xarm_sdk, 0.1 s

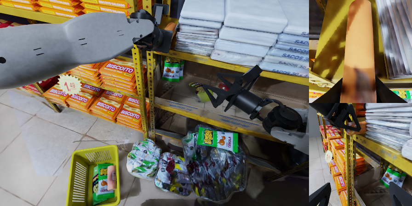R 522 -135 882, 74 67 -3, 67 -74 0, 75. L 677 33 918, 71 -28 -64, -33 -94 5, 37. Base. Camera 164 59 1241, 60 0 -80, 0 -100 0
right.set_servo_cartesian([521.9, -135.1, 882.2, -174.1, -88.2, 36.2])
right.set_gripper_position(712)
left.set_servo_cartesian([676.8, 32.7, 918.2, 176.0, -50.2, -16.4])
left.set_gripper_position(350)
base.move(0.0, 0.0, 0.0)

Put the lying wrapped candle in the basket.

right.set_servo_cartesian([522.0, -135.1, 882.3, -174.8, -88.2, 36.9])
right.set_gripper_position(719)
left.set_servo_cartesian([677.8, 32.1, 923.8, 175.7, -50.7, -16.2])
left.set_gripper_position(246)
